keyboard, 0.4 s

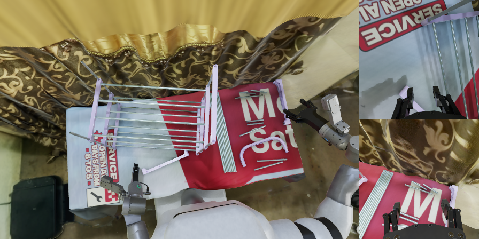R 451 835 241, -40 56 72, 87 -1 50, 72. L -204 1033 -2, -19 85 50, 22 -46 86, 36. Camera 1136, 0 98 22, 100 0 0

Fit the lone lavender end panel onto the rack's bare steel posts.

L> d24 f15 s4 k5 q13 l8 x1
